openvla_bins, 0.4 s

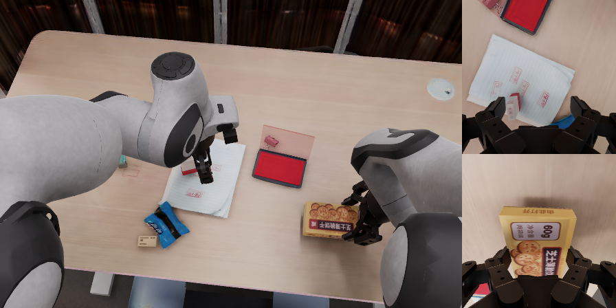R 262 149 996, -41 41 81, -10 87 -48, 70. L -57 17 976, 10 48 87, 19 85 -49, 85. Camera 995, 0 -48 -87

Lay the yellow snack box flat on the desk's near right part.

131 134 137 128 128 128 210 126 128 131 128 121 125 255
